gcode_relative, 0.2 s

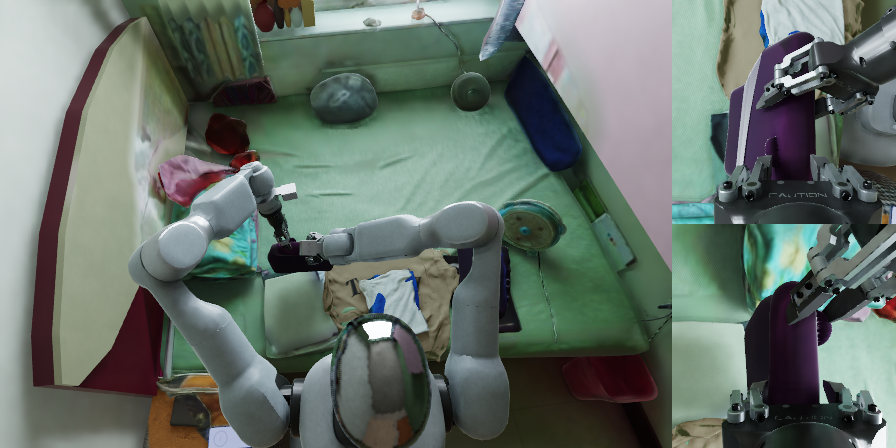R 495 160 373, 41 39 -83, 91 -7 41, 61. L 485 214 424, -20 -18 -96, -96 -17 23, 40. Camera -23 49 1462, 49 1 -87, -2 -100 -2

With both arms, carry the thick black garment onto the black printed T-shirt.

T1 G91 G1 X-0.5 Y-0.1 Z-0.4 A0.0 B0.0 C0.0 S19.5
T2 G91 G1 X0.1 Y-0.3 Z0.3 A0.0 B0.0 C0.0 S0.0
